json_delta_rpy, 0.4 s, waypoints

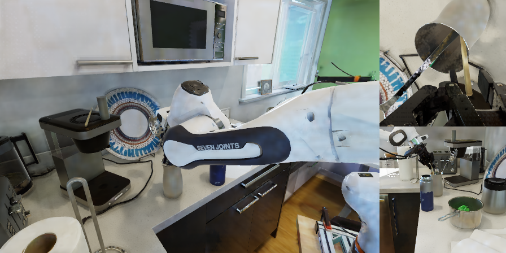R 661 48 191, 46 -26 -85, -25 88 -41, 31. Camera 324 543 550, 41 -84 -36, -90 -43 -1

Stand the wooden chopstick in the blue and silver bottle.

{"arm": {"position": {"x": 2.2, "y": 0.4, "z": 0.0}, "rotation": {"roll": 0.9, "pitch": 0.1, "yaw": 0.5}}}
